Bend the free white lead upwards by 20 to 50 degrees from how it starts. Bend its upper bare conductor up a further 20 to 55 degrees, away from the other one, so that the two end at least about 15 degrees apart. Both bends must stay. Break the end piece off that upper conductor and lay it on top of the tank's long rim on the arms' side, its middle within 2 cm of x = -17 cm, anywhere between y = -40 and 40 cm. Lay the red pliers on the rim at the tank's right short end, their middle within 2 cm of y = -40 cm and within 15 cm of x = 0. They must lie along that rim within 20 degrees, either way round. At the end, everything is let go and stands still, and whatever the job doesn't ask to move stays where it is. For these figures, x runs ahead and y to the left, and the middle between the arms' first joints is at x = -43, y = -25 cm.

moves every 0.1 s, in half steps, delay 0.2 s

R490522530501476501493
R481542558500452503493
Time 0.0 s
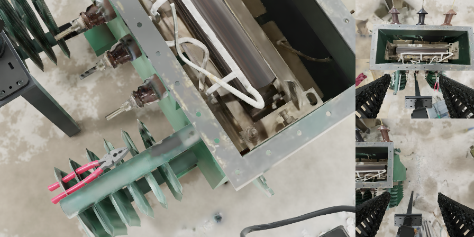C579 R556681239538589524551501414094 L469680382539589522553498415094

R474558585501430504489
R471556596506420500493
R474554599507416499490
R474558602507414499493
R474558605508414500489
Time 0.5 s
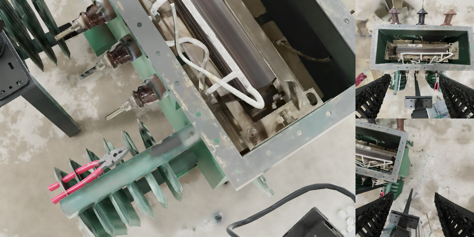C579 R551693251523591533577504437078 L469680382539589522553498415094

R473560603508414500492
R471558602510414501489
R469558602510414501492
R466560602510412501489
R463562599511412503493
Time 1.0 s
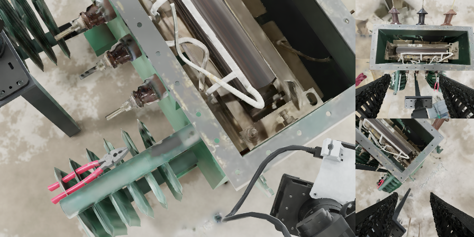C579 R546706269501592540598507483061 L469680382539589522553498415094

R460564602510414504491
R460562607511416503494
R460560619514418503492
R459562623514420503495
R457566624514422506493
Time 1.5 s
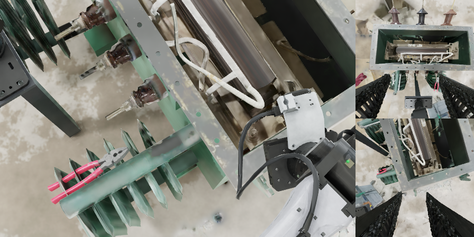C579 R540721286479591535595511529048 L469680382539589522553498415094

R454570621513424507495
R451574616511424509493
R447576609507424510495
R447580583503438511500
R445586558497450514500
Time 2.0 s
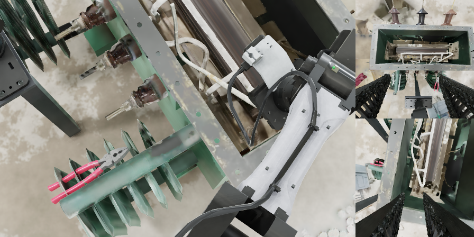C579 R535739316464590525567506574036 L469680382539589522553498415094

R448594524494470514500
R456598513494482514500
R466576503496490513500
R473558504499494510500
R476536498499496510500
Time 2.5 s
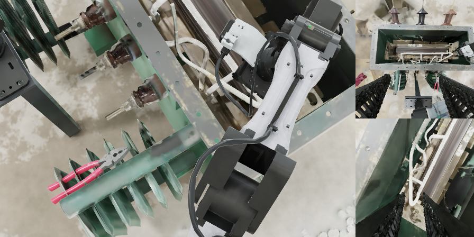C579 R530758325459590517551508586036 L469680382539589522553498415094

R476520496497496511500
R475516491497496511500
R473514490496496513500
R473514490496496513500
R472512489493496513500
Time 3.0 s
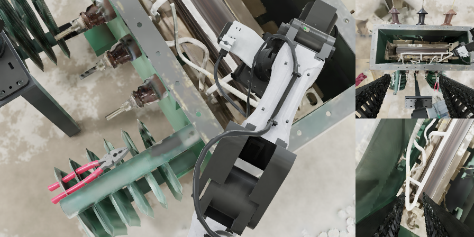C579 R530761326460590518551506586036 L469680382539589522553498415094

R476512487494496511500
R482508487494498508500
R489500489494500506500
R492498489496500504500
R494498491
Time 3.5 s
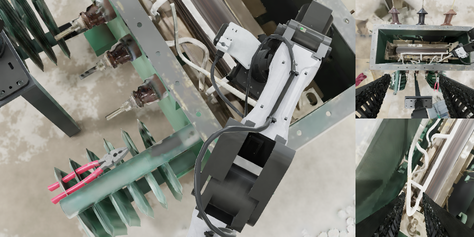C579 R528762326456588517550508587036 L469680382539589522553498415094

R497500494
hold
hold
hold
hold
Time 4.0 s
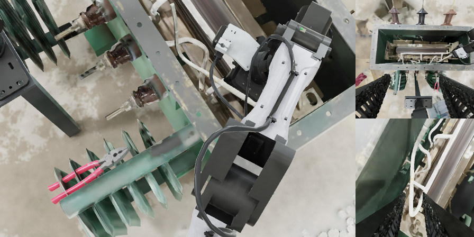C579 R527762325454587516549510586036 L469680382539589522553498415094

hold
R489524503
R476552504
R479550510
R479558524507502496500
R480566531509504494500
R487560527507506496500
R491548525506506497500
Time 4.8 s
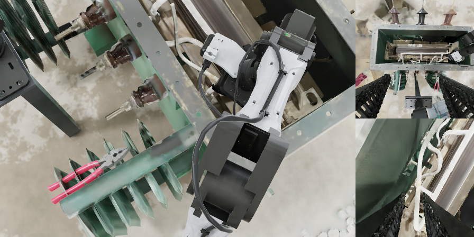C579 R520771323453587512547513587036 L469680382539589522553498415094

R501530527507508496500
R506518525507508496500
R504514521507506496500
R504512518506506497492
R504512516504506499492
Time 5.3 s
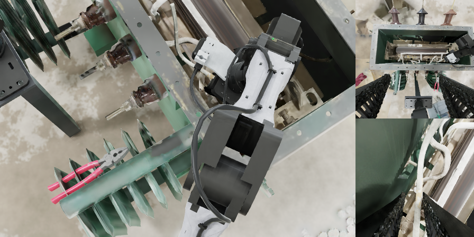C579 R518777324453588512547513587036 L469680382539589522553498415094

R507508516504506499484
R507508516504506499484
R506508514504506499486
R503506506500504500489
R500506503499502501492
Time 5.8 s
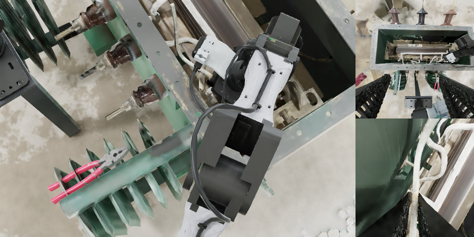C579 R519778326454588515548510587013 L469680382539589522553498415094

R500506500500498500493
R500506500503496500495
R500506500503496500495
R504488510507496501492
R507468518513498501492
R514448523520500509492
R518430527525500514492
R521418524532500524492
R528406520538500533492
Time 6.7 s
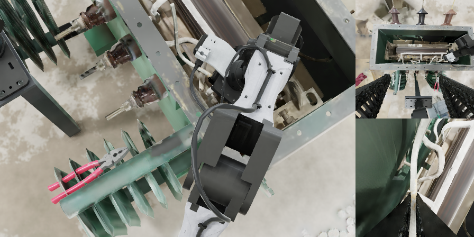C579 R519778326454587516551512585009 L469680382539589522553498415094

R537400514542502540492
R544396507545502545492
R551398503546504547492
R558400496546504547492
R564404493542506540492
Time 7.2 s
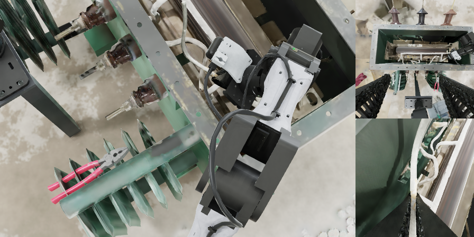C579 R520772325435571526548512587009 L469680382539589522553498415094

R565410492538508533492
R565418489534508526492
R564424490530510518492
R565430489525510514492
R565434489524510513492
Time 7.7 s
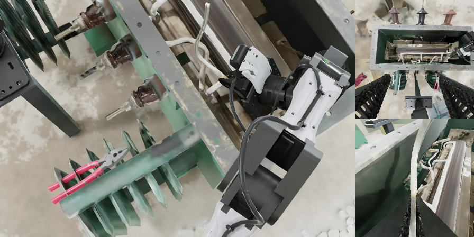C579 R522767324421551534546512588009 L469680382539589522553498415094

R567436488523510511492
R567438485523512511492
R565442486520512509492
R565442486521514507492
R567442488521516507492
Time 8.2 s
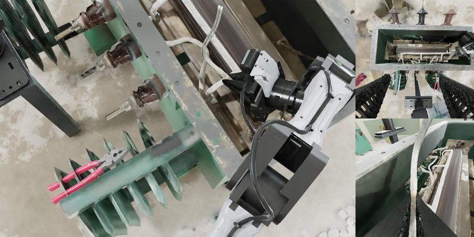C579 R523765323416542535543512589009 L469680382539589522553498415094

R567442488523516506492
R567442488523516506492
R567442488523516506492
R567442488521516507492
R564444488523516506492
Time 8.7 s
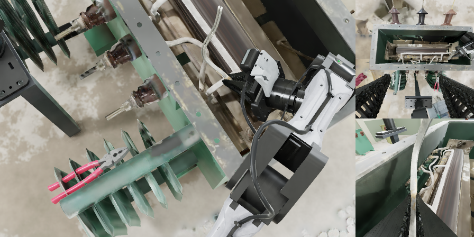C579 R523765323416542534543512590009 L469680382539589522553498415094

R562444489523516506492
R548458492516512504492
R531472494511508503492
R516486499504504501514
R501500501500500500500
R506500497499502501519
R499514487487500501508
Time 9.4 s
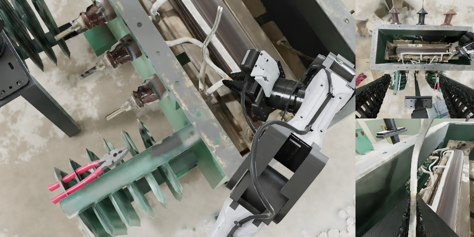C579 R524763324416541536543509590016 L469680382539589522553498415094

R507488484472512497500
R516462482459522496500
R513440496445534493500
R511426523439540487500
R490428552438540483500
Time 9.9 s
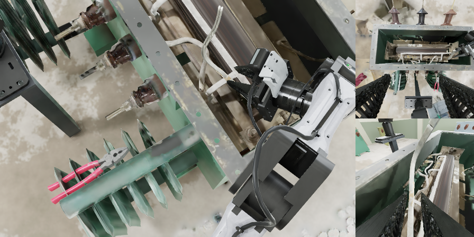C579 R528757323418539542549509587029 L469680382539589522553498415094

R469430573438540480500
R457436582435542480500
R460438585435546480500
R463436585436550479500
R464428583441554474500
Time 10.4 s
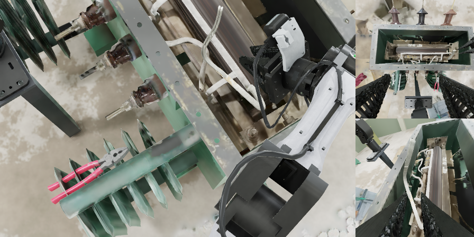C579 R529739330431556546569532565029 L469680382539589522553498415094

R450420572442556476500
R433420561442556476500
R442446538453544481500
R457482522463534486500
R475526506468526490500
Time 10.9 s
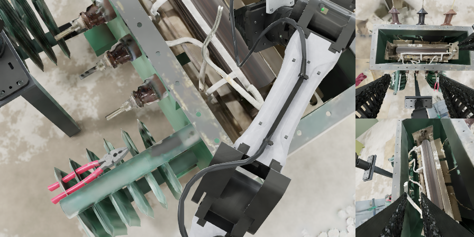C579 R524721343448572546584536539029 L469680382539589522553498415094

R486532508475520489500
R486526517484516487500
R486524520487514487500
R489522520490512487500
R490514518492510489500
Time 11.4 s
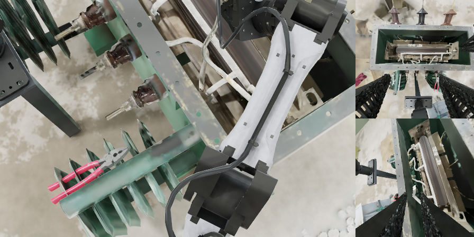C579 R522722341450576541587541529029 L469680382539589522553498415094

R500508514496510490500
R511506509497508494500
R514502506500506497500
R510498501
R504498501
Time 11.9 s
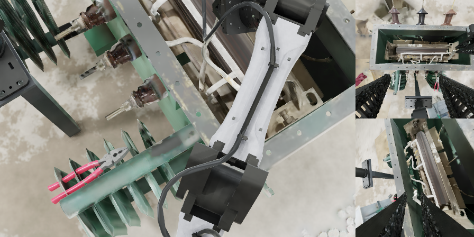C579 R520724344455580540589538524029 L469680382539589522553498415094

hold
hold
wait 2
R500510494
R500520489503500503500
R499522484
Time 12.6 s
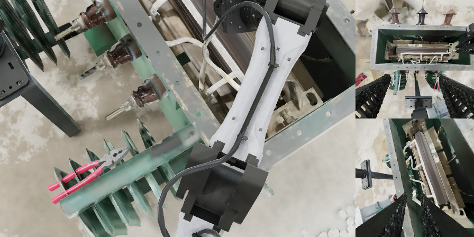C579 R520725344456580540590537524029 L469680382539589522553498415094

R499496487508500503500
R501464499518498499500
R501454499521498499500
R499460496518498501500
R496466496516498501500
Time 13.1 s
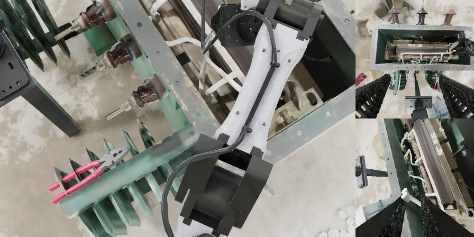C579 R520735341454581537589541521029 L469680382539589522553498415094

R494468497513496501493
R494468494511496500493
R496468496513496499495
R500470494511498497500
R500468497510498496500
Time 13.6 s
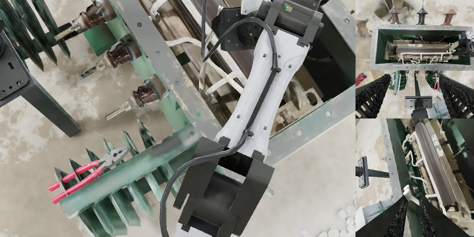C579 R519735340452579539588542522023 L469680382539589522553498415094

R501466499510498496500
R501466499508498497500
R501466499510498496500
R501468499508498497500
R500476497506498497500
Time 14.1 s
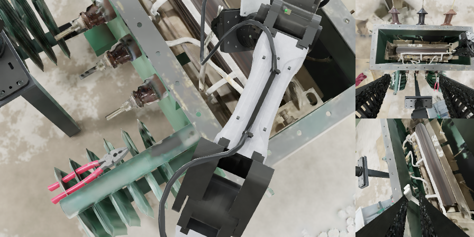C579 R519735340453578540588542523023 L469680382539589522553498415094

R499490499
hold
R497506497
R497506497
R497506497
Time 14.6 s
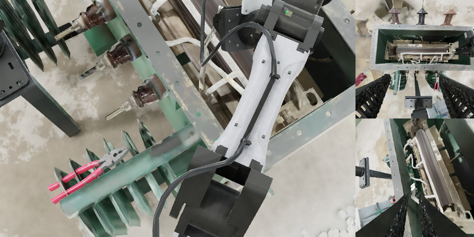C579 R519731340454578543589539525023 L469680382539589522553498415094

R497506497
R499506499
R499504499
R499504499
R499504499
R499504499
R499504499
R499504499
R499504499
R499504499
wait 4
R499504501500500500495
R497504503500500500495
R497504503499500501492
R499504501499500501492
R499504501499500501493
R497504503500500500495
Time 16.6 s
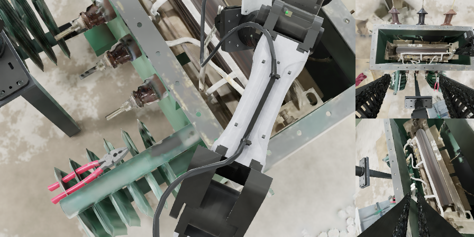C579 R519731340454578542589539525012 L469680382539589522553498415094

R499504504500500500495
R499504501500500500495
R500504500499500501495
R500506500
R499506501
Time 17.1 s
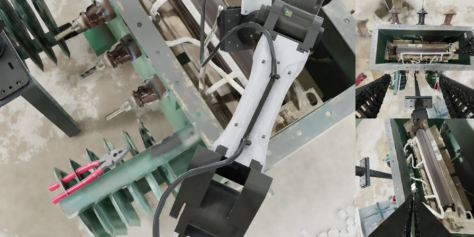C579 R519731340453578542588540525005 L469680382539589522553498415094

R500504503500500500506
R500504503
R501504501
R500504500
R500504500
R500504500
R501504501
R500504500
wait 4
R500504500
hold
hold
hold
R506502497501502504500
R511500494506504509500
R513500493507506510500
R516498490508508511500
R521496487507510507500
R523496486506510506500
R523496486501510501500
R521496487499508496500
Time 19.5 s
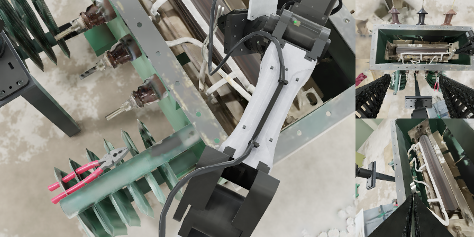C579 R519731339446570547584547527005 L469680382539589522553498415094

R520496489496508493500
R520496489494508491500
R520498489494508491500
R520498489494508491500
R520496489494508491500
R520496489494508491500
R527496485499512496500
R534496480501514501500
R543494475507520510500
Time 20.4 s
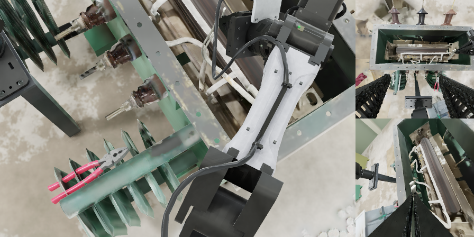C579 R519731339444567549583549527005 L469680382539589522553498415094

R551494469510522516500
R557496466511526520500
R562498466511528520500
R565502463510530521500
R564506465510530521500
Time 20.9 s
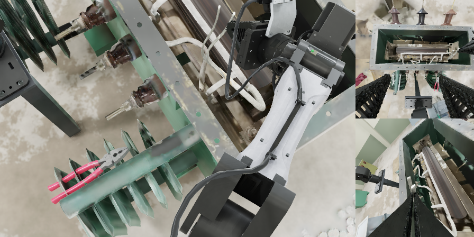C579 R524730336439550561576558528005 L469680382539589522553498415094

R551506472501524513500
R547508476500524511500
R541510479499522510500
R534510480499520507500
R527508487494516500500
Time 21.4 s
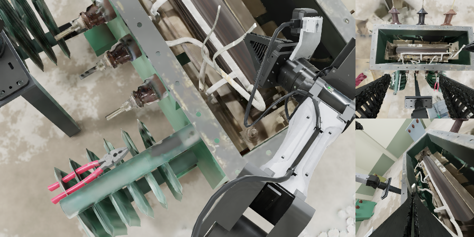C579 R531730332438533571568567528004 L469680382539589522553498415094

R520504492490514496500
R516504493489512494531
R516504493490512493531
R514498494493510493517
R513484499499506493500
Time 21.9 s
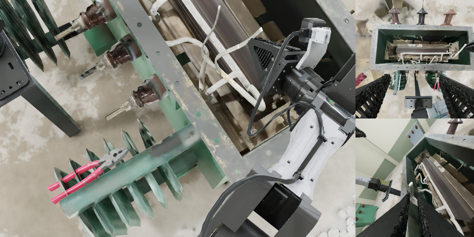C579 R533733331440532573567570524025 L469680382539589522553498415094

R510472501503502494500
R504468501506500494500
R496470507506500497500
R490476510506498497500
R486490511
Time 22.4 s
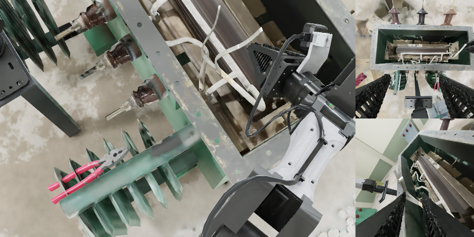C579 R535734330444537574570569518034 L469680382539589522553498415094

R484504513
R483510514
R479512515
R480510514
R483508511
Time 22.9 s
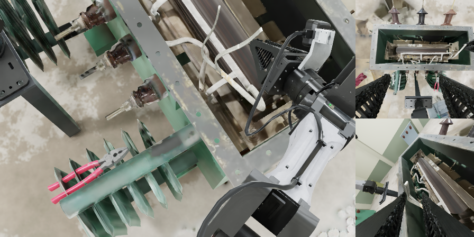C579 R535732331445537575570569518034 L469680382539589522553498415094

R486508508
R487510507
R486510506
R486510506
R487508504
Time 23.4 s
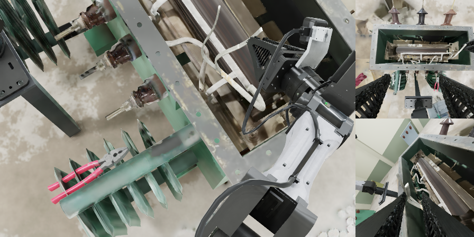C579 R534732332445537575571568518034 L469680382539589522553498415094

R493506504
R499506501
R500508500
R500508500
R499508499
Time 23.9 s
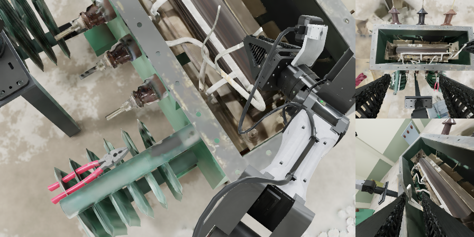C579 R533732333445536575571568520034 L469680382539589522553498415094

R499508499
R499508499
R499508499
R499508499
R499508499
R499506499
R499504499
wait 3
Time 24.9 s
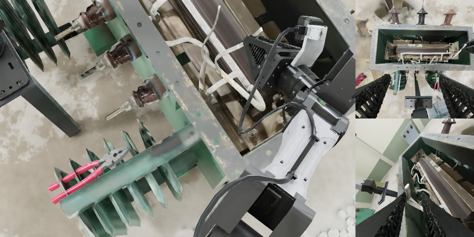C579 R533733333445536575571568519034 L469680382539589522553498415094

R490494507501500501496
R482488513
R480488514
R487486513501500499470
R499484507503502497470
R504484504503502497490
R508488506501504493500
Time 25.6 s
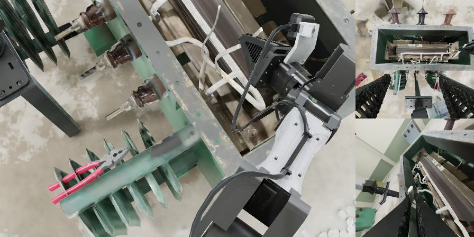C579 R529733334442535574568571520005 L469680382539589522553498415094

R508488506501502493500
R508488506503502492500
R510490504494508503496
R511492506487512513496
R514496506482516521496
R514496506477518528496
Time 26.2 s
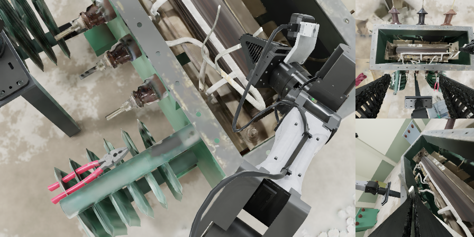C579 R529734334442535574566573517005 L469680382539589522553498415094

R514498506474520531496
R514500506473520532497
R514496506480516525497
R514496506486510520497
R518488507491506511497
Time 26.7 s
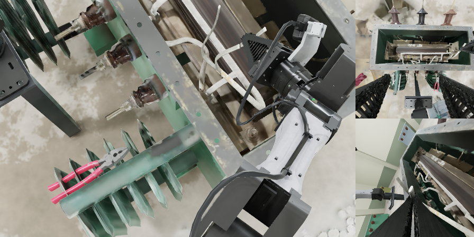C579 R530734335444535575557582504004 L469680382539589522553498415094

R521482510494504508497
R516486507494502508497
R510498501493500507497
R506510494490500510497
R506514494491500508497
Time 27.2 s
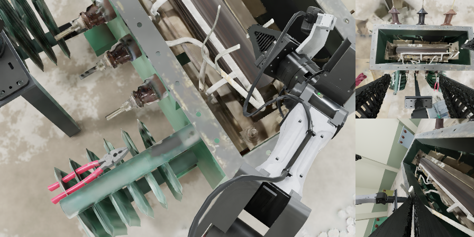C579 R532729337445535576555583501004 L469680382539589522553498415094

R507514496493500507497
R507512496496500507497
R506508497497500506497
R503504497
hold
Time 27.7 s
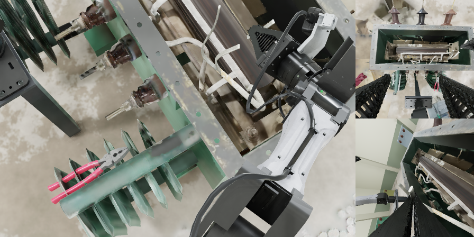C579 R533731337445536575553585498004 L469680382539589522553498415094

R497496500
R497494500
R497496500
R497496500
hold
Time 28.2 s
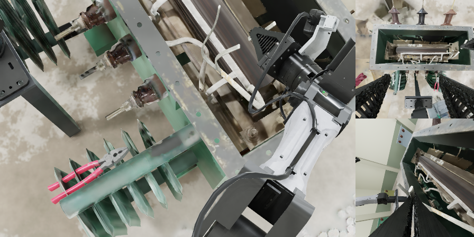C579 R533731336444536575552585498004 L469680382539589522553498415094

hold
hold
R494496489490486482497
R487492476479472465497
R480492466468462450497
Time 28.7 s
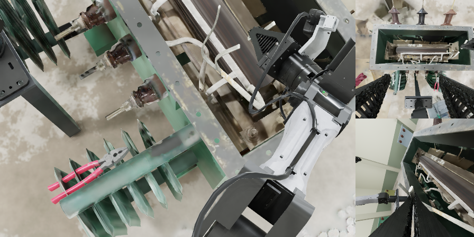C579 R533730336443536574552585499004 L469680382539589522553498415094

R466510446456456445497
R447542426445452445497
R431560416439450445497
R427568409438450443497
R432564409441450440497
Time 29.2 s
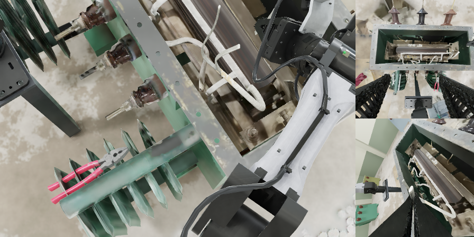C579 R533724335446561559576564504004 L469680382539589522553498415094

R441556412445450436497
R448542416449450435497
R454532416452450432497
R458522415454450431497
R464518412455452432497
